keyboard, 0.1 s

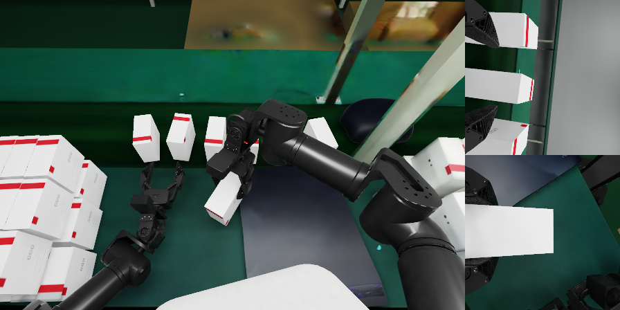R -11 707 276, -17 94 -31, -86 1 52, 59. L -230 747 403, 3 2 100, 100 -8 -3, 83. Camera 856, 0 87 50, 100 0 0

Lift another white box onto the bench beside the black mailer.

R> a9 f10 s6 k1 q1 j1 x11
